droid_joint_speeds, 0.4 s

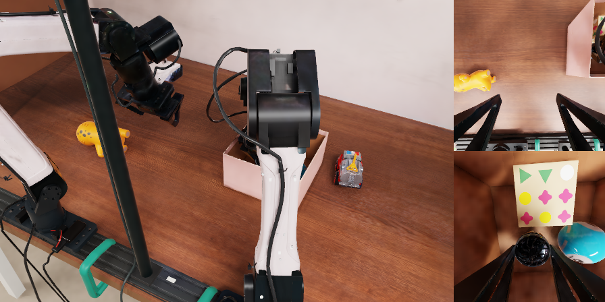R joints 28 113 76 -41 7 29, 366 -78 48, 24 -1 -97, -3 -100 0, 50. L joints -29 75 63 -59 -10 -27, 260 140 173, 35 0 -94, 0 -100 0, 85. Camera -318 -332 717, 66 35 -66, 46 -89 0

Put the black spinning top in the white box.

[0.00, 0.03, -0.02, 0.05, 0.00, 0.00, 0.91, 0.00, 0.00, 0.00, 0.00, 0.00, 0.00, 0.15]
